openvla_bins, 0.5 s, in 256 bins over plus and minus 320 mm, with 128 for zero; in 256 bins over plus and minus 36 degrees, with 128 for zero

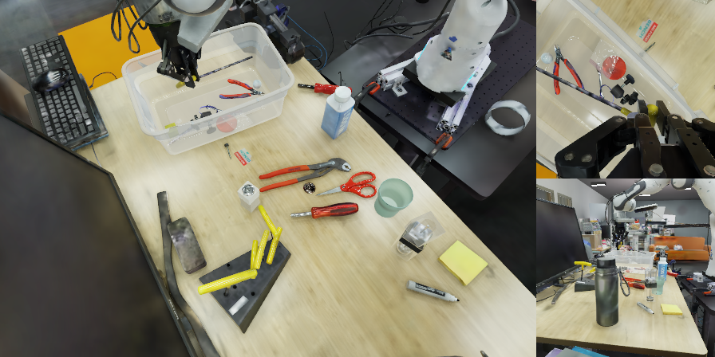R -166 -217 749, 11 48 87, -41 82 -40, 15. Camera 786, -2 -47 -88

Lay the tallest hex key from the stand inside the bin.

113 115 175 176 153 172 0
